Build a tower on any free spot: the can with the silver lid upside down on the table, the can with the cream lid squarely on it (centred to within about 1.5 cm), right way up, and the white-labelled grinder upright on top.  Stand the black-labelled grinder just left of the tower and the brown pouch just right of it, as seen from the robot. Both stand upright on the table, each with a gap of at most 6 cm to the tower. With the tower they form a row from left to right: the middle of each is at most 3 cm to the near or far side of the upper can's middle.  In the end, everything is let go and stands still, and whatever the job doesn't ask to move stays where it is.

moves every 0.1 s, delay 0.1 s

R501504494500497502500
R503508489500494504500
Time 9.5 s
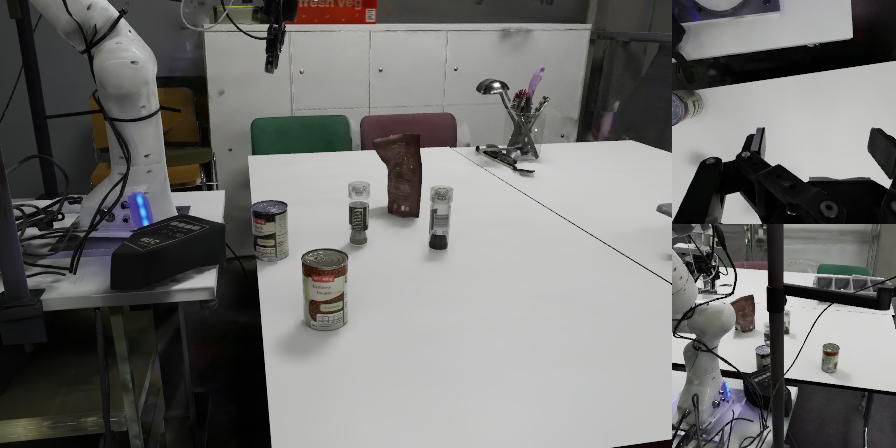C521 R462536576480598502498498600088e367451531

R506516477499488507500
R509522466498484510500
R513531453497477515500
R515537443495472519500
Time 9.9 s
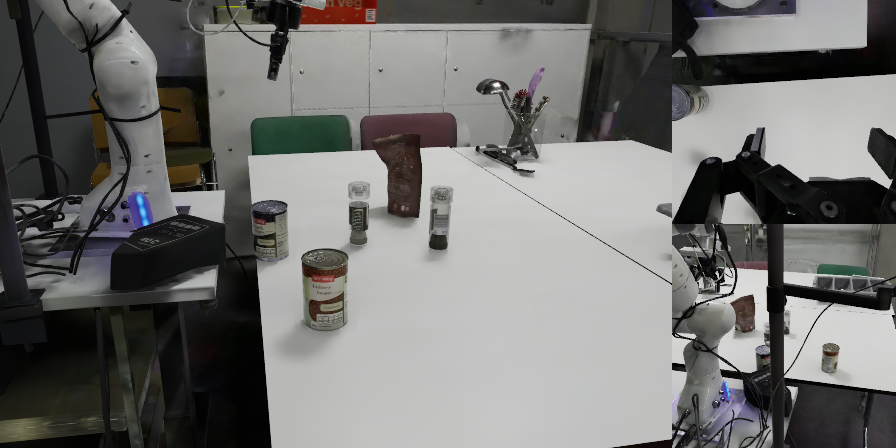C521 R464542569474596497484499599088e373449532

R518542434493467522500
R521544430491465524500
R523545430489464524500
R524547431487464524500
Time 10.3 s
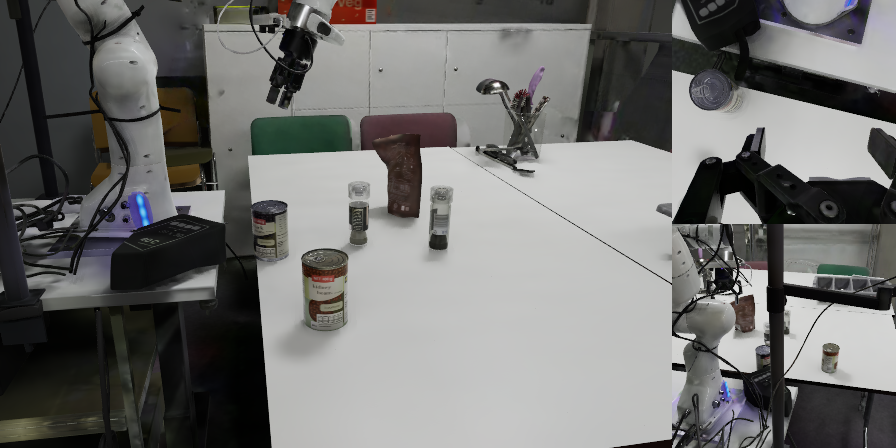C521 R468558545459587473448502586088e392446535

R525550437487467521500
R526554442487469518500
R523555454490475513500
R520554464492480510500
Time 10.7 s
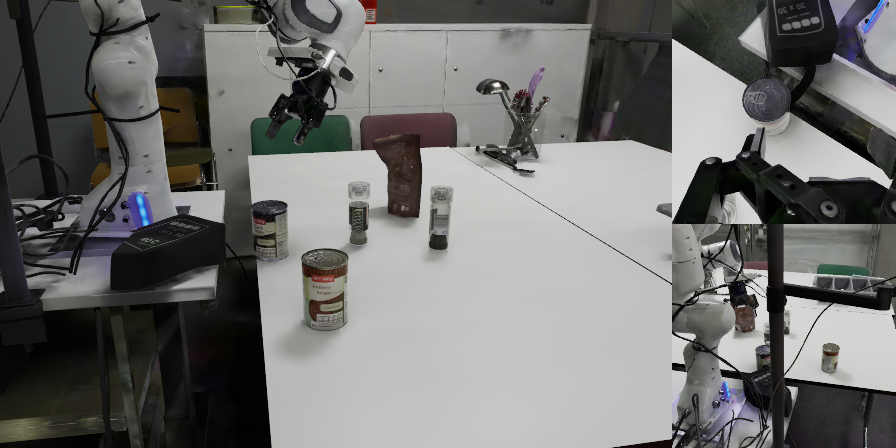C521 R473574529457574449425502566088e411447539

R515546477496487507500
R511539485498492504500
R509524491500496502500
R509511493
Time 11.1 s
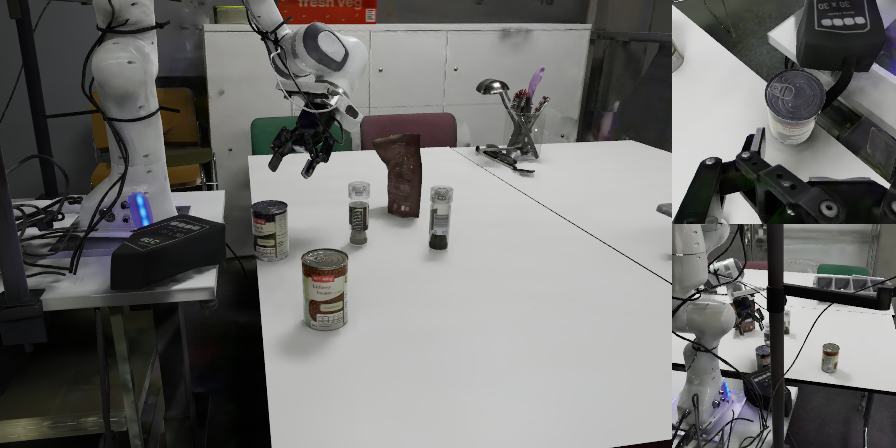C521 R474586525457570443419499559088e422450542

R509502495
R510498496
R510498496
R509498496
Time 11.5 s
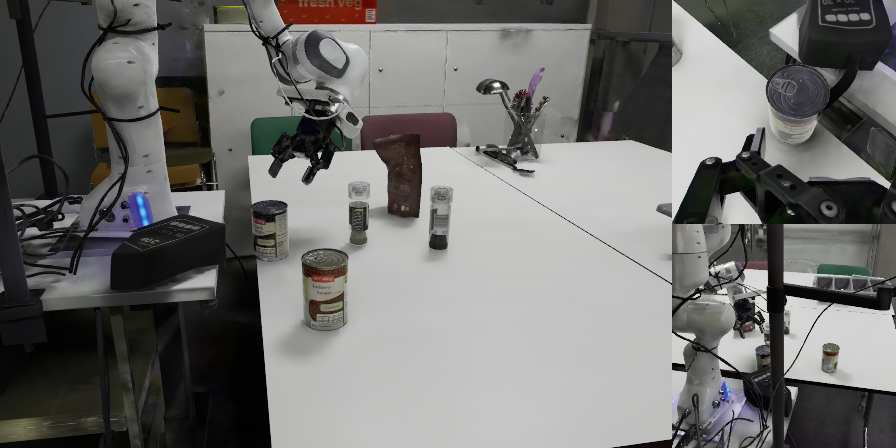C521 R474586525458570443419499559088e424451542

R507499496
R504500497
R502501499
hold
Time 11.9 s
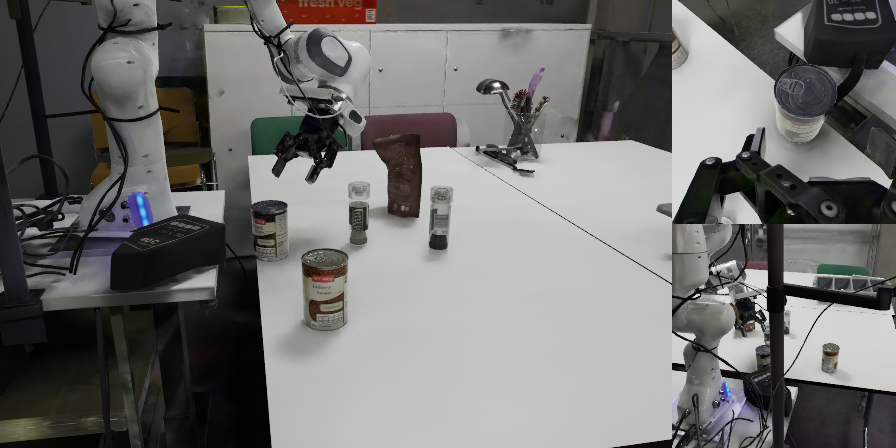C521 R476585524458571443419500559088e424451542

hold
hold
R498507494
R497512487
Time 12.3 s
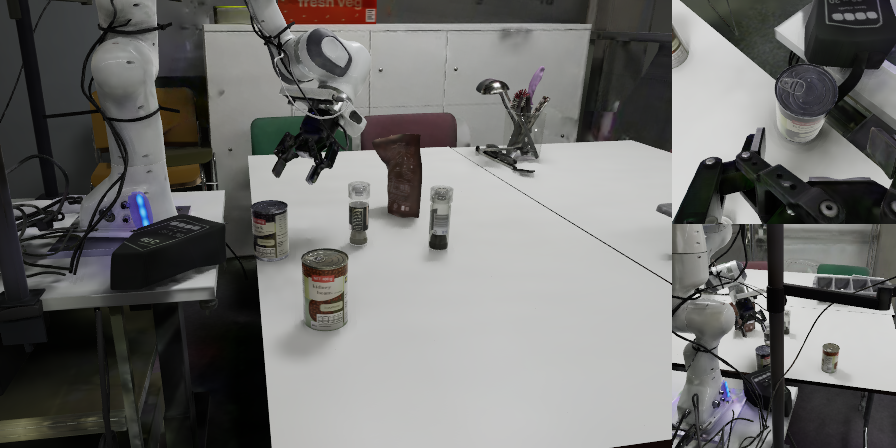C521 R476586523458571443419500559088e425451541

R491520480
R485526475
R480529474
R477530475
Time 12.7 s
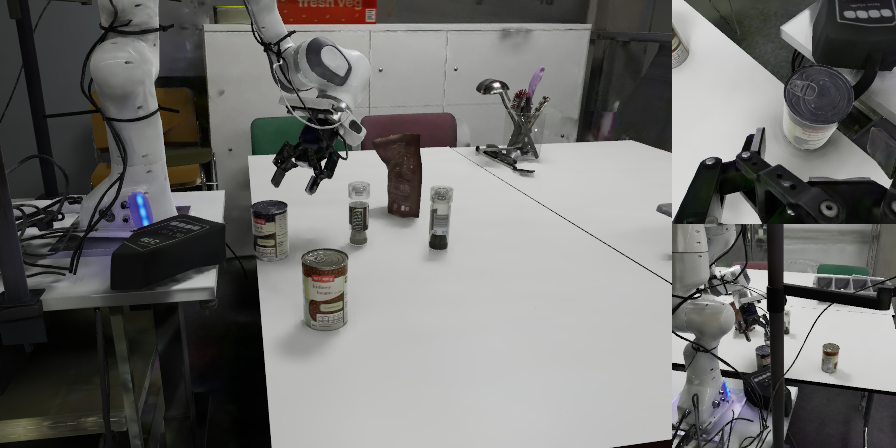C521 R474593516458571443419499558088e428452540

R477529477
R478528479
R477523484
R477519488498502498500
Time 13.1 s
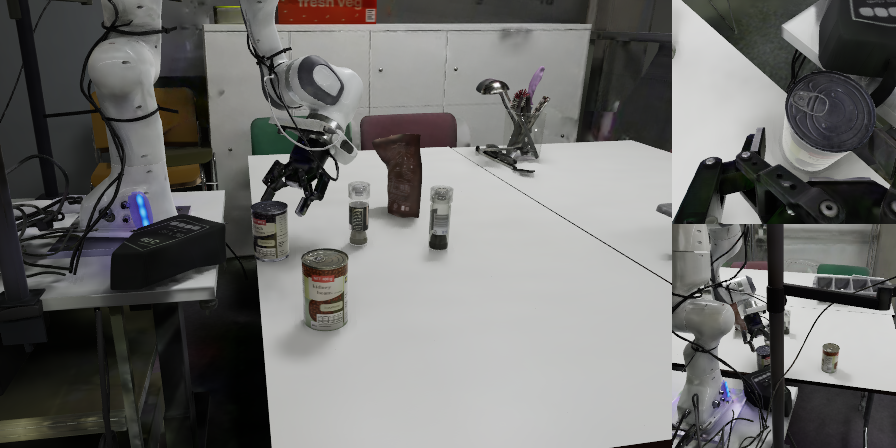C521 R469601510458571443418497557088e432454539

R482512493498502498500
R487506498498502497500
R492502500499502497500
R494500501499502497500
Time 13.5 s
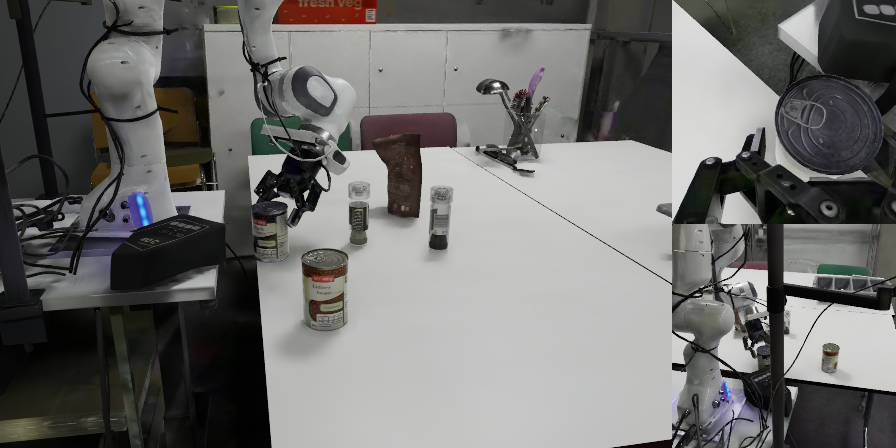C521 R467603508458570443418497557088e433455539

R494500500499502497500
R494500500499502497500
R494499500499502498500
R495498500
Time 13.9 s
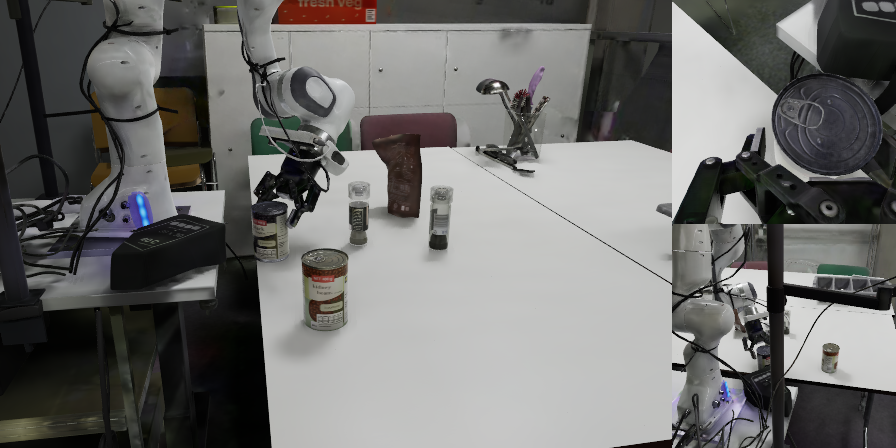C521 R466604508458570443419499558088e433455539

R498497500
R499497500
R500497500
R500498500
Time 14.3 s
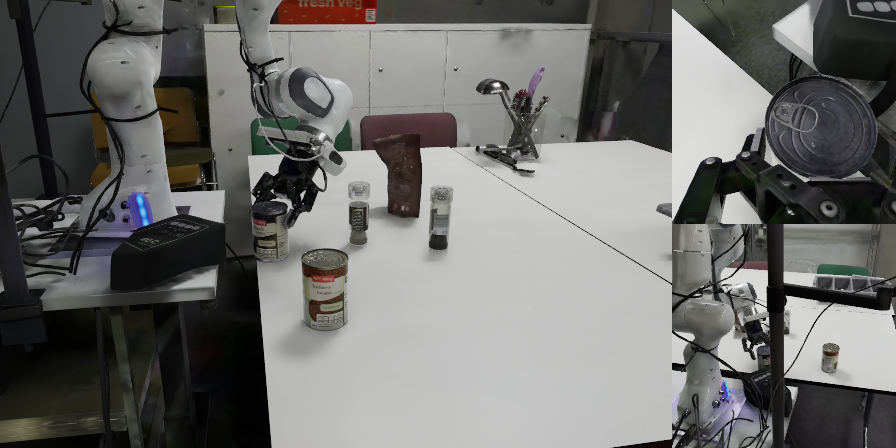C521 R465604509458571443419500559088e432454539

hold
hold
hold
hold
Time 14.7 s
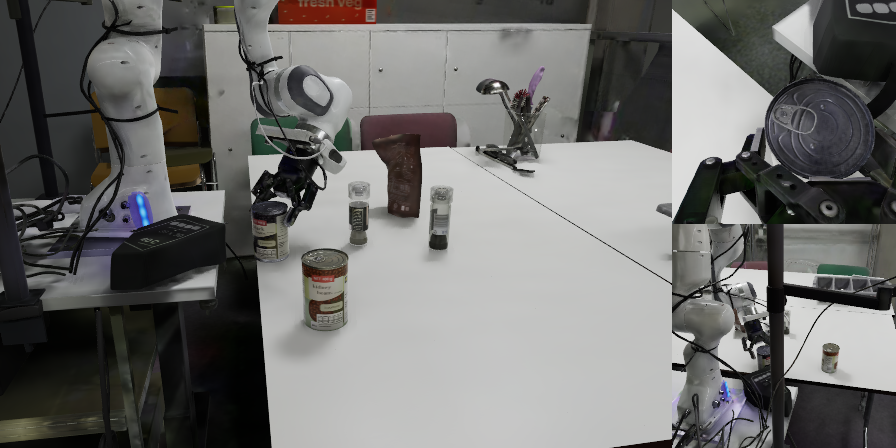C521 R465603509458571443419500559088e432454539

hold
R500501500500500500460
R500501500500500500460
R500501500500500500460
R500501500500500500460
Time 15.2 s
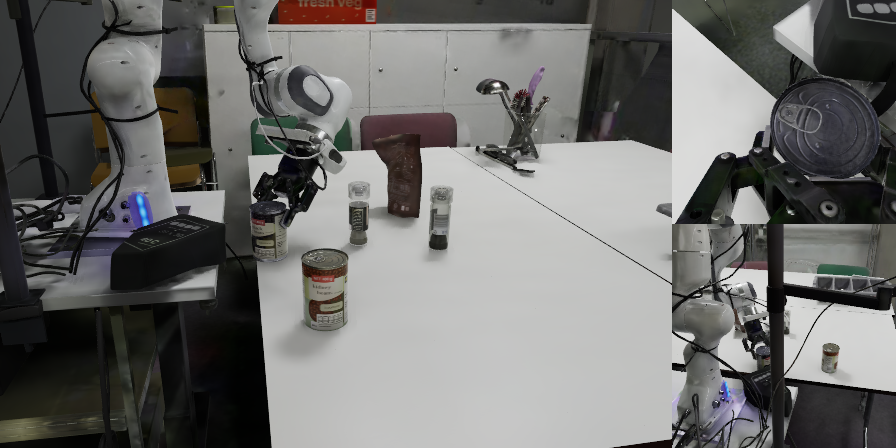C521 R465603508458571443419500559074e432454539

R500501500500500500460
R500501500500500500460
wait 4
R500492500
R500483500
R507469498503500498490
R514455496505500497490
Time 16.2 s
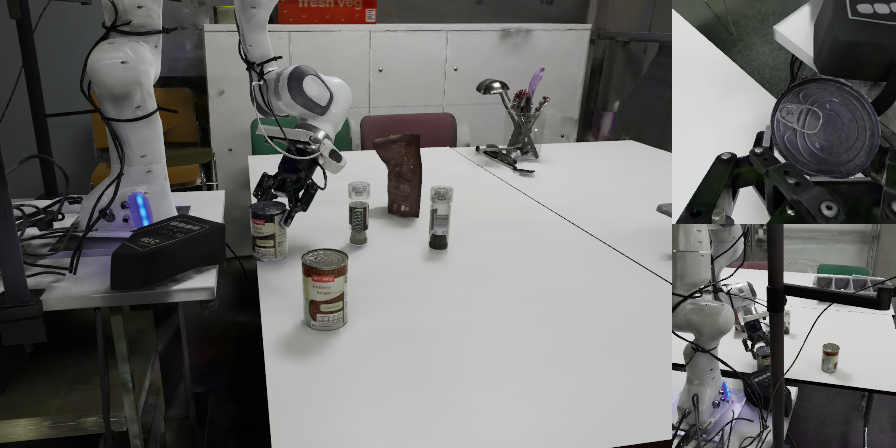C521 R467602508460572443419501559074e428452538

R531449489513500492490
R543447484519500489490
R561456478526500483490
R575465474531499479490
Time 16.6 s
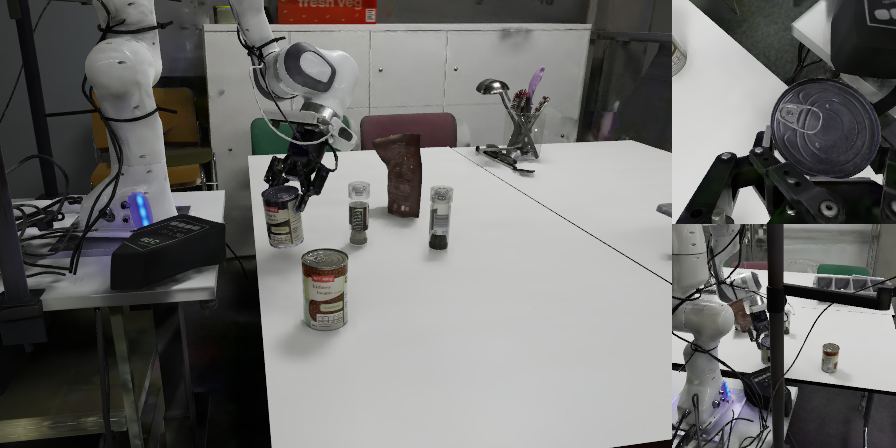C521 R480591504470586459420501560074e420449534

R584476472534498477490
R589484471534498477490
R592489471533497477490
R596494471533496477490
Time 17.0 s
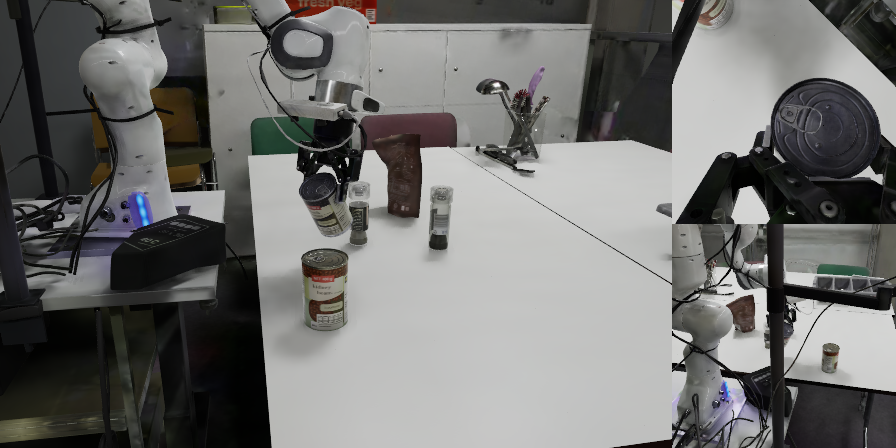C521 R503586495495600493421500562074e420449528

R601498471532496476490
R604501470533496475490
R608505472533495474490
R609507475535494474490
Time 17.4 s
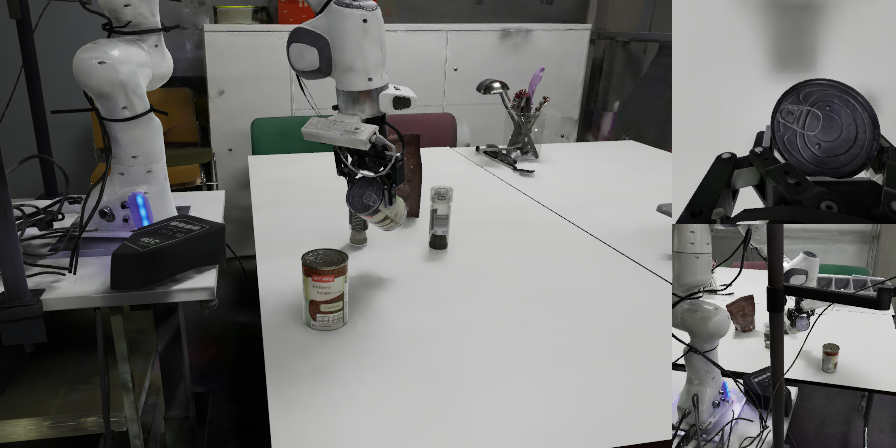C521 R527586484520595524422500563074e433457520

R605515481534494475490
R601522485532494476490
R585535491526494480490
R571544497521494483490
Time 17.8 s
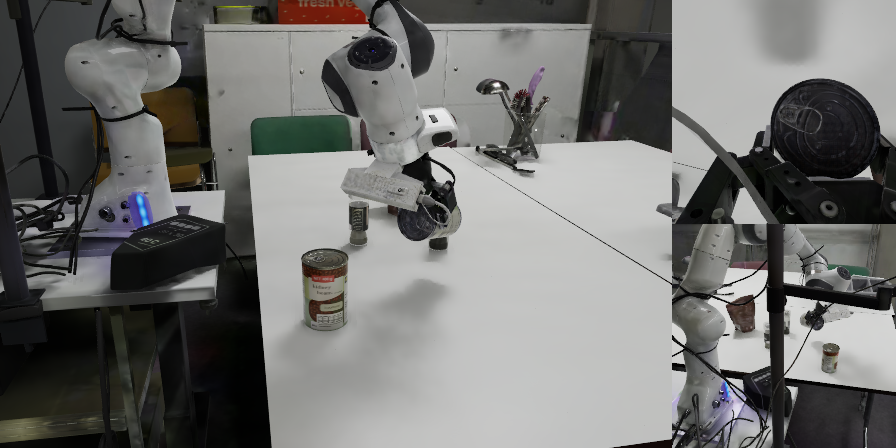C521 R545593476535582545422499563074e446470508

R553543505515495487490
R541538510511495490490
R532524513508495492490
R528512513506496492490
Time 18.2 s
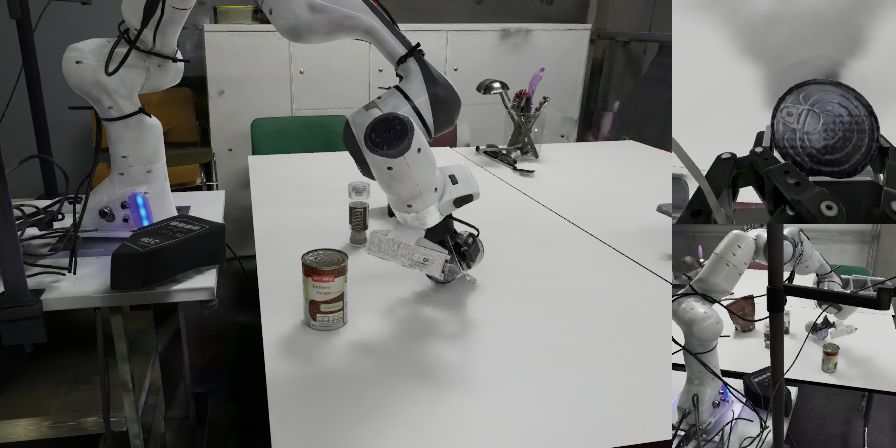C521 R552611475538576552421497561074e455484498

R525501512506496492490
R522497512505496493490
R519498512505497494490
R517499513505497494490
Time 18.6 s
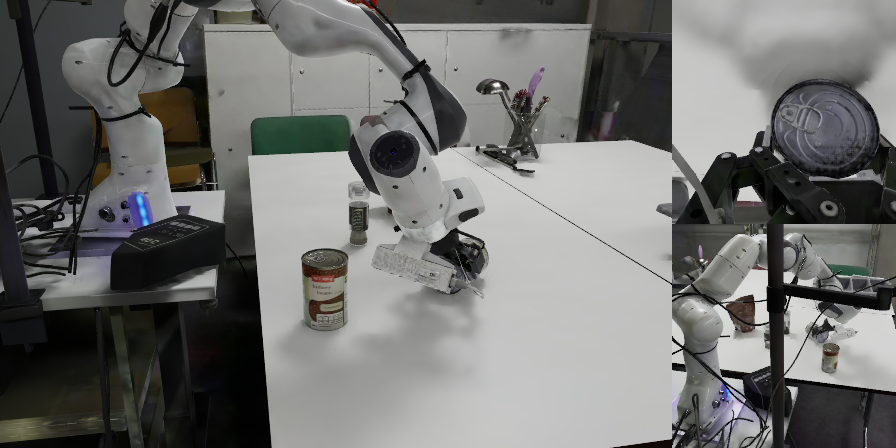C521 R555612474539575553421498561074e457488497

R517501513505497494490
R516502513505496494490
R516503513505496494490
R516504513505496495490
